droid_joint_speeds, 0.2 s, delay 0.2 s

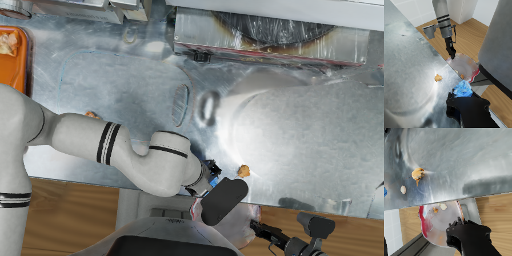R joints -51 107 -84 -113 -115 -90 157, 10 -232 -62, 9 49 -87, -15 -86 -49, 4. L joints -82 -96 140 98 87 67 -145, 139 -68 73, -25 -30 -92, -77 64 0, 37. Camera 278 15 808, -2 -4 -100, 12 -99 4

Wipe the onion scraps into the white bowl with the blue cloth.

[0.00, 0.00, 0.00, 0.00, 0.00, 0.00, 0.00, 1.00, 0.34, 0.34, 0.02, 0.37, 0.13, -0.09, -0.31, 1.00]
